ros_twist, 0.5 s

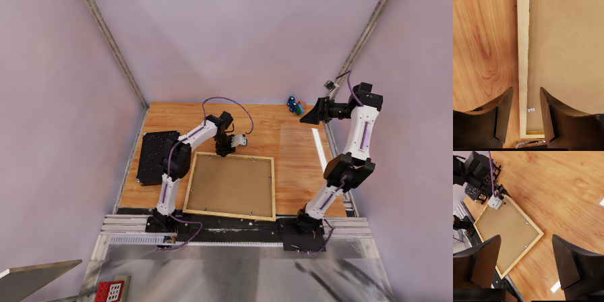R 383 -306 311, 46 77 -43, 58 -64 -51, 79. L 363 48 56, -5 -36 -93, -100 8 2, 41. Camera -167 14 959, 51 2 -86, 1 -100 -2

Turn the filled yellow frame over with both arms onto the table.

right_twist: {linear: {x: 0.001, y: 0.001, z: 0.003}, angular: {x: 0.00, y: -0.03, z: 0.01}}
right_gripper: {position: 0.080}
left_twist: {linear: {x: 0.012, y: 0.000, z: -0.031}, angular: {x: 0.00, y: 0.00, z: -0.01}}
left_gripper: {position: 0.043}
